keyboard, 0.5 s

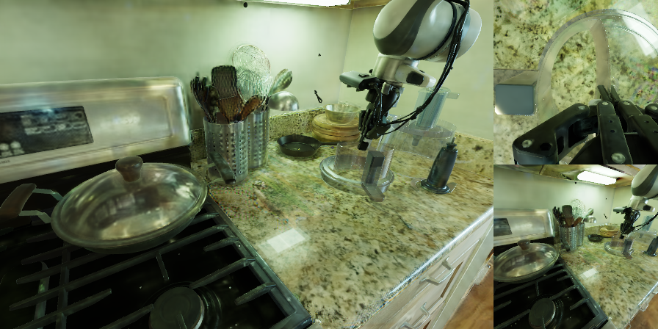R 313 255 608, -17 98 -1, 5 2 100, 4. Camera 366, 0 45 89, 100 1 0

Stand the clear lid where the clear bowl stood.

> a61 r20 s86 x4
